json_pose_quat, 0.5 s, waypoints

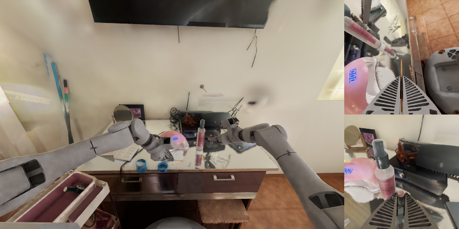R 478 -220 102, 72 38 -59, 47 -88 1, 16. L 335 29 63, 36 -44 -82, -91 2 -41, 3. Base. Camera -237 25 626, 89 0 -45, 0 -100 0
{"right": {"position": [0.478, -0.220, 0.102], "rotation": [0.108, -0.864, -0.217, -0.441], "gripper": 0.016}, "left": {"position": [0.335, 0.029, 0.063], "rotation": [0.012, 0.633, -0.714, 0.300], "gripper": 0.003}, "base": [0.000, 0.000, 0.000]}

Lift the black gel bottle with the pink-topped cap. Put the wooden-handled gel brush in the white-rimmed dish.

{"right": {"position": [0.479, -0.221, 0.108], "rotation": [0.109, -0.864, -0.216, -0.442], "gripper": 0.007}, "left": {"position": [0.336, 0.029, 0.069], "rotation": [0.012, 0.633, -0.713, 0.301], "gripper": 0.000}}
